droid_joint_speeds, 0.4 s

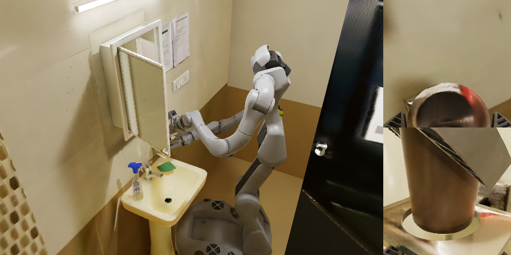R joints -85 -12 -11 -73 7 19 8, 546 -150 145, 92 28 -26, 29 -96 1, 78. L joints 48 17 47 -103 -33 56 8, 547 -151 242, 52 -53 -66, -72 -69 -1, 85. Camera 142 1563 1474, 11 -82 -56, -99 -14 0

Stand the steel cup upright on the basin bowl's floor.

[0.00, 0.00, 0.00, 0.00, 0.00, 0.00, 0.00, 0.34, -0.01, -0.01, -0.03, -0.06, -0.03, 0.08, 0.02, 0.63]
